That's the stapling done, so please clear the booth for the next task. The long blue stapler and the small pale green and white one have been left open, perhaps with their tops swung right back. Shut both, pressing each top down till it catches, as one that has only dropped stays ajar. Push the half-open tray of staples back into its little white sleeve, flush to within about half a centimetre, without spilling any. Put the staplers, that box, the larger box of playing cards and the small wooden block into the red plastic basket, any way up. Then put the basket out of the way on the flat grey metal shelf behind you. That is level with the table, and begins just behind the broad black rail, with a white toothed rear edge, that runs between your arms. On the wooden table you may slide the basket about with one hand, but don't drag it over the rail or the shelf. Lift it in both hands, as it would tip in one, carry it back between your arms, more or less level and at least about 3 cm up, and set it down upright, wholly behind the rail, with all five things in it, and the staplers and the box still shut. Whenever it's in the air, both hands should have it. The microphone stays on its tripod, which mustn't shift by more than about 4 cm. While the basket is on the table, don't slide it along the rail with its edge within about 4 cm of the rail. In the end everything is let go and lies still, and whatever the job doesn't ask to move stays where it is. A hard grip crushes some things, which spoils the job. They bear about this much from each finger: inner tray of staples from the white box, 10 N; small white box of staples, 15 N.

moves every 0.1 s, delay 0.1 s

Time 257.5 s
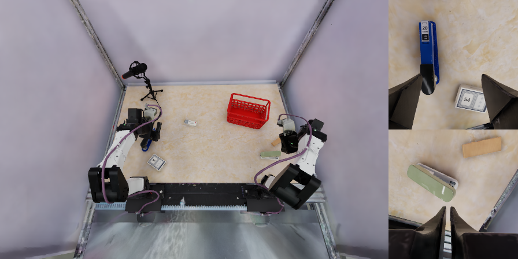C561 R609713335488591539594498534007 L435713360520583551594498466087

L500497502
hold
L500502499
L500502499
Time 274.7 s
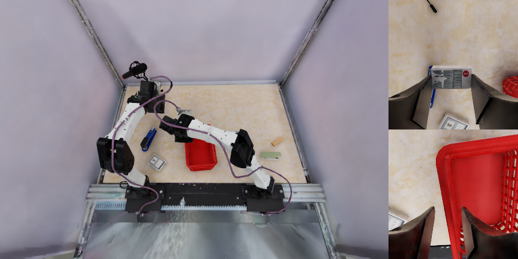C561 R483709350503588548600499495039 L444697390508580560599499489054

R502487507508502497500 L499504500
R502490506508502497500 L500503501
R501488508508502498500 L500502501
R499487508509502498500 L500502501
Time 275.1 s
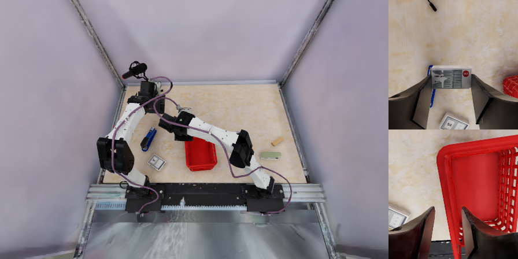C561 R483705350504588547600498495039 L444698389507580559599499489054

R498486509509502499500 L500502501
R499489509509502498500 L499502501
R499493509509502498500 L500502501
R499495509509502498500 L500502501
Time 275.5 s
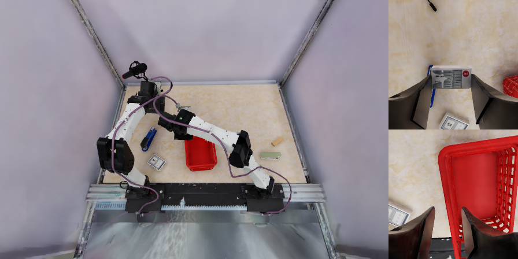C561 R483702350504588547600499495039 L444698389507580559599499489054

R499497509509502498500 L500502501
R498496509509502499500 L500502501
R497496510509502500500
R497495510509501500500
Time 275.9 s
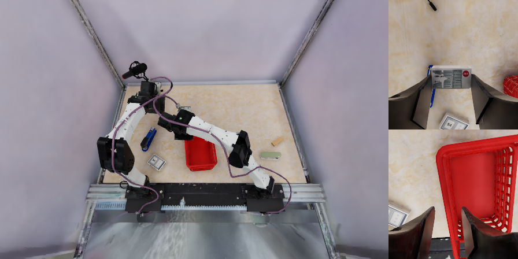C561 R483702349505588548600497494039 L444699389507580559599499489054

R497496510508501500500
R498497509506501500500
R499498506504501500500
R500500503
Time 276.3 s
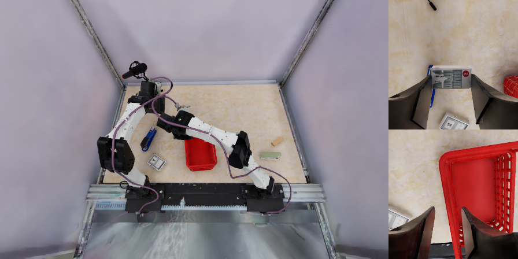C561 R483701351506585553600497494039 L444699389507581559599499489054

hold
hold
R501502498
R502502498
